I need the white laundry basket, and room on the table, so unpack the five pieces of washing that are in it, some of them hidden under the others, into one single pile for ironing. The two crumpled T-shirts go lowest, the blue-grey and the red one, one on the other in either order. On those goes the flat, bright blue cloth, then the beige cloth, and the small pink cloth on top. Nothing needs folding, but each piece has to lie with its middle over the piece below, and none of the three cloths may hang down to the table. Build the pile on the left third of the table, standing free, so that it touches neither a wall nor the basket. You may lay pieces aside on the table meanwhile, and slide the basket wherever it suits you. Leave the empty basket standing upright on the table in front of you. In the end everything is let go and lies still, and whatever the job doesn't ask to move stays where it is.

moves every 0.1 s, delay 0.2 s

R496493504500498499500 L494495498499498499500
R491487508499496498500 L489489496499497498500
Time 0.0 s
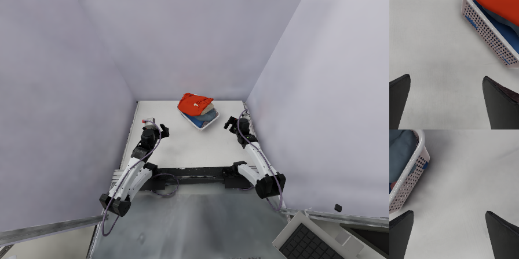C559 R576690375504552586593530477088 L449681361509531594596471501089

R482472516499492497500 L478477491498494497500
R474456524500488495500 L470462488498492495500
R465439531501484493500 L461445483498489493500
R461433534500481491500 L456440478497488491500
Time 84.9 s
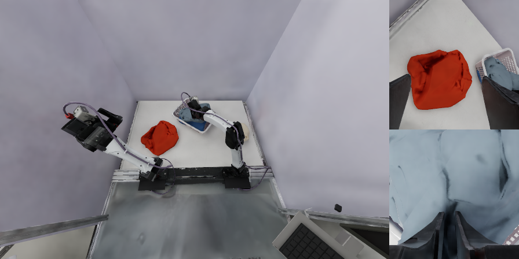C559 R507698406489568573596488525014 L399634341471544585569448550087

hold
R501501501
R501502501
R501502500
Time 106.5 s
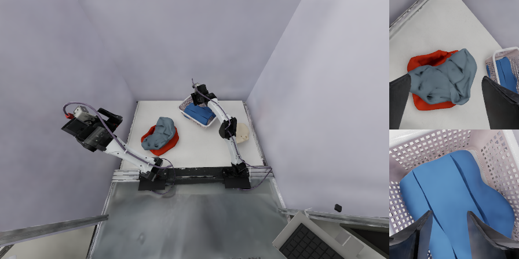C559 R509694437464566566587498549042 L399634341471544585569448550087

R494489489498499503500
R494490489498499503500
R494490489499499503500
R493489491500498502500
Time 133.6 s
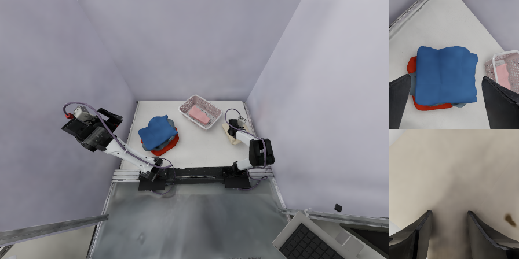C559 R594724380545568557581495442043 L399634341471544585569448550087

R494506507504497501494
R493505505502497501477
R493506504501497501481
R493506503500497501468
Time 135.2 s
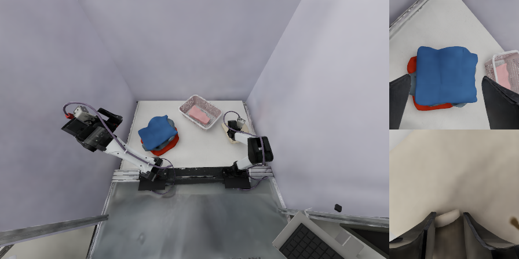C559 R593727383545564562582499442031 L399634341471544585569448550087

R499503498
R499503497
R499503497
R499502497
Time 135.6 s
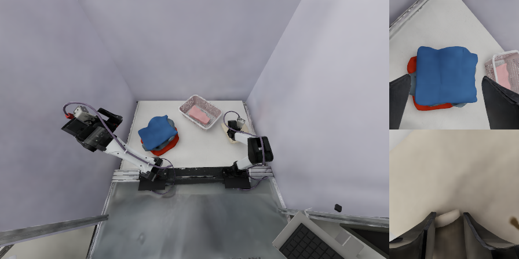C559 R593727383544564563582499443031 L399634341471544585569448550087

R499502497
R499502498
R499502498
R500502498
R500502498
R500502498
R500502498
R500501498
R500501498
R500499498499499500514
R500497498499499500509
R501489499499497500508
R504481499499497498500
R506480501499496497500
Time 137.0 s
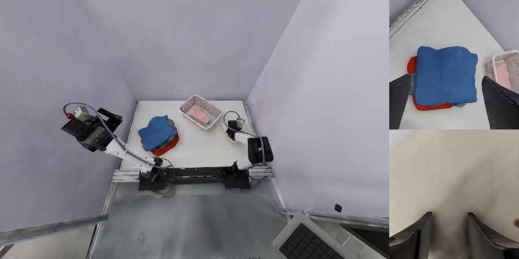C559 R591728383541565564583501445041 L399634341471544585569448550087

R508479504500497496500
R512480509502499495493
R514481512503500494493
R514483513504500494492
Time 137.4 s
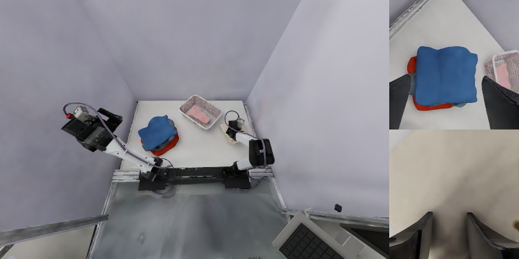C559 R589727381535570563586502449039 L399634341471544585569448550087

R512485515505500494500
R512492514506501494500
R511499514506502493500
R511500514507502493500
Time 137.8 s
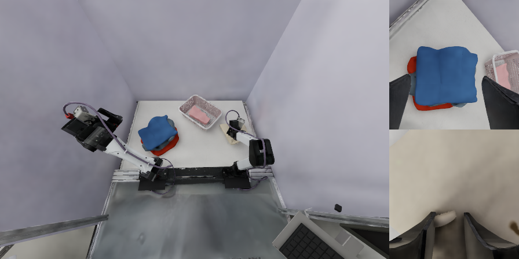C559 R590727381534571562587501451032 L399634341471544585569448550087

R512500512507503494500
R512499509505503494483
R512499507504503495483
R511499505503503495470
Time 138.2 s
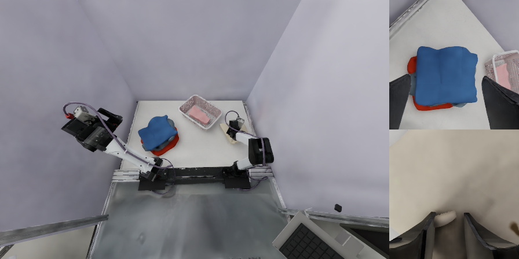C559 R590728383534569564588502452032 L399634341471544585569448550087

R511499504503503495470
R511499504502503495470
R511498504502503495490
R511498504502503495490
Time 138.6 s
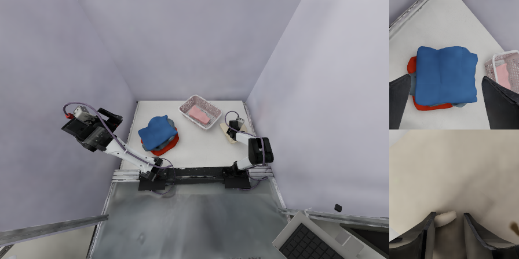C559 R590728383534568565588502452032 L399634341471544585569448550087

R511499504502503495490
R511499504502503495490
R511498504502503495490
R511499504502503495490
R511499504502503495490
R511499504502503495490
R511499504502503495490
R511499504502503495490
R511499503502503495490
R511499503502503495490
R509498503501502495490
R507498502500501496490
R505498502500500496506
R504498501499499496500
R505498501499499496514
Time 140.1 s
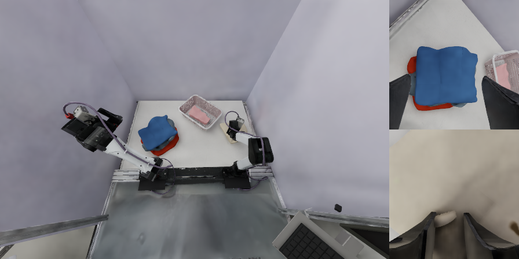C559 R590728383534568565588502452032 L399634341471544585569448550087

R505498501499499496513
R505498501499499496511
R509499499498501495500
R509499499498501495500
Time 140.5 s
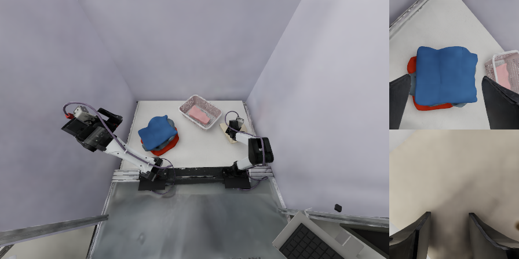C559 R589728384532568566588504454044 L399634341471544585569448550087

R509499499498501495500
R509493499497503495500
R509487499497505496500
R509481499496506496500
R510477499497508497500
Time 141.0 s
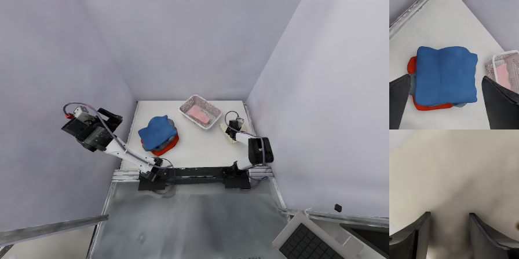C559 R589728384532568566589504454044 L399634341471544585569448550087

R510473502498509497500
R509469507500510496500
R510467512502510496500
R510464518505510495500
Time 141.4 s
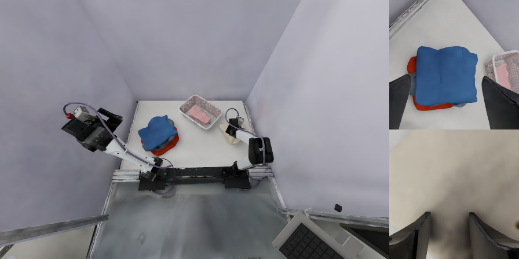C559 R588727382531574559588502452044 L399634341471544585569448550087

R512466522508509494500
R513470522510508493500
R514472521511506492500
R514472523512506492500
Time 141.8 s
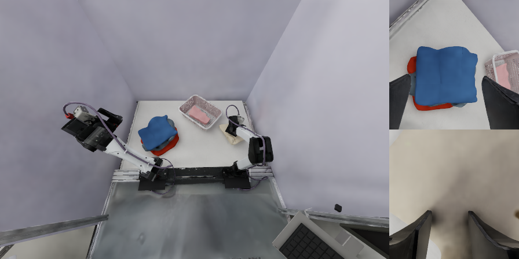C559 R587725380531580551585500448044 L399634341471544585569448550087

R514471525513505492500
R514471526513505492500
R514472524513505492500
R514476520511505492500
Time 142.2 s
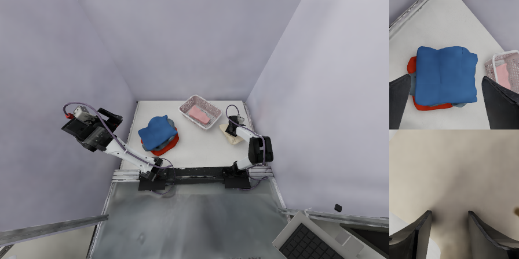C559 R587724380532580550585499447044 L399634341471544585569448550087

R513483513508505492500
R511489506505504494500
R508493502503503495500
R505496500501501497500
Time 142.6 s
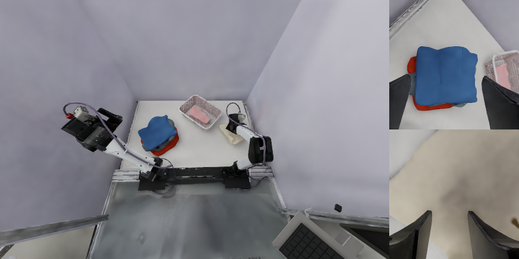C559 R589719385536575556583501445044 L399634341471544585569448550087

R502497499
R500499498
hold
hold
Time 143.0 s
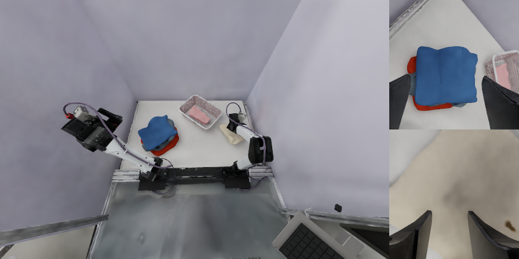C559 R591718386540572557582499443044 L399634341471544585569448550087

R499501498
R499502498
R499502498
R499502498
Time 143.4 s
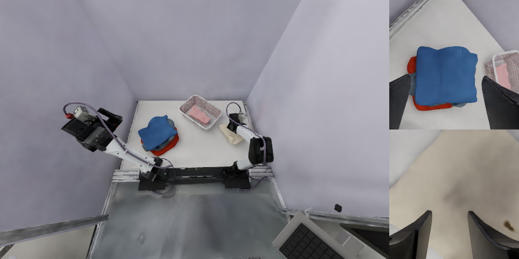C559 R591717386540571557582499443044 L399634341471544585569448550087

R499502499
R499502498
R498506498500497500493
R498511499500494500493
R497517499501493500492
R497522499501493500500
R497524499501495501500
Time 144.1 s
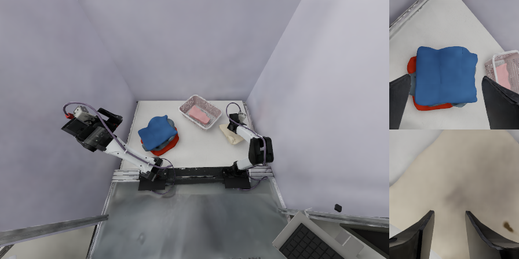C559 R591718386540571558583498445038 L399634341471544585569448550087

R496524500502497501500
R496524499
R496526498
R497522498499499501495
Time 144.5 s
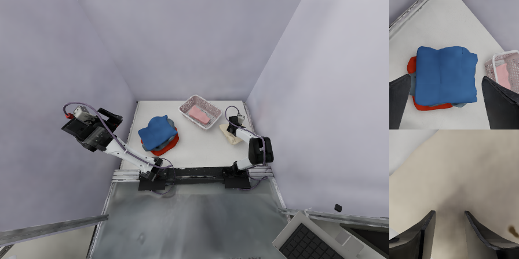C559 R590723385538570560586498449035 L399634341471544585569448550087

R497518499499499501495
R498515498499500501481
R498515497498500501484
R499514496498500501475
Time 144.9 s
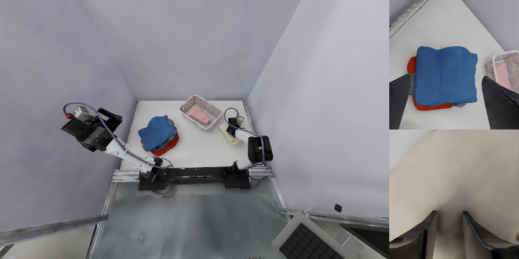C559 R590726385537569562586499449031 L399634341471544585569448550087

R499514496497500501485
R499514496498500501491
R499515495497500502492
R499514495497500501492
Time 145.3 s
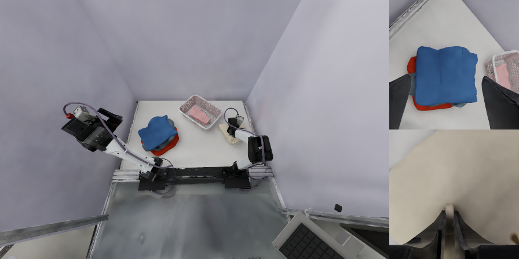C559 R590726386537569562586499449010 L399634341471544585569448550087

R499513494497500501492
R499511494497500501492
R499509493496500501492
R500508493496500501492
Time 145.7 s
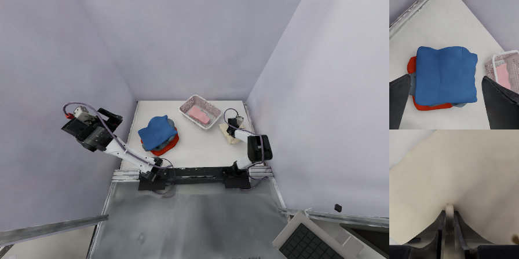C559 R589727386537568563586500449010 L399634341471544585569448550087

R500508493496500501492
R500508493496500501492
R499508493496500501492
R500508492496500501492
R500508493496500501492
R500507493496500501492
R500507493496500501492
R500507493496500501492
R499507493496500501492
R500500493496500501492
R501493494496499501492
R501485495497499501492
R501478496497499500492
R501469497
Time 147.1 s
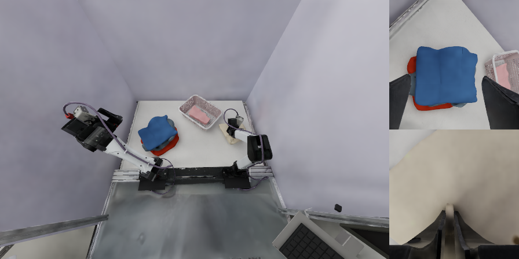C559 R589727386537568563586500449010 L399634341471544585569448550087

R502460499500498500492
R503449503503498499492
R504437508506498499492
R506431510508498498492
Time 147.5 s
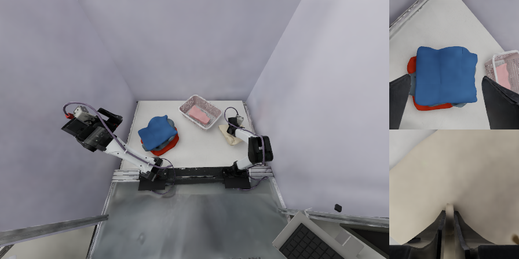C559 R589726383535573559587497451010 L399634341471544585569448550087

R506430510508498498492
R505428508509498497492
R504426507509498497492
R501421505510498497492
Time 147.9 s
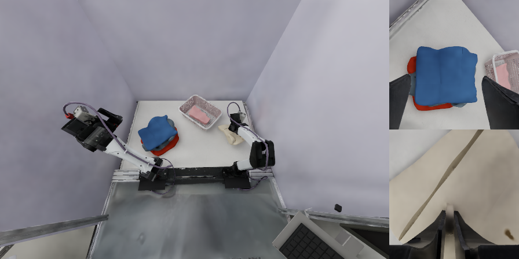C559 R589713383534574559588497453010 L399634341471544585569448550087

R499417503510498497492
R498418501510498497492
R497421499511498497492
R499433498510498497492
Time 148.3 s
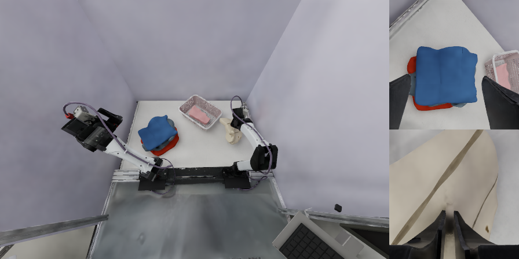C559 R588699384533573560589497454010 L399634341471544585569448550087

R502443497510499497492
R504455498509500497492
R504460500510500497492
R504462503511500497492
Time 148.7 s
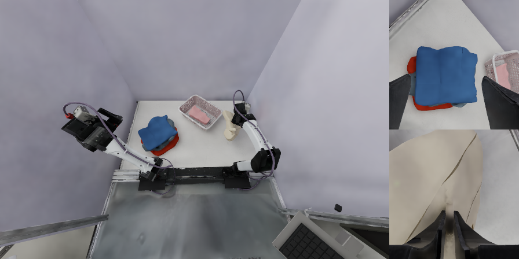C559 R587688383532572561590498456010 L399634341471544585569448550087

R504461506512501497492
R504460507513501497492
R504460508513501498492
R505463508513501498492
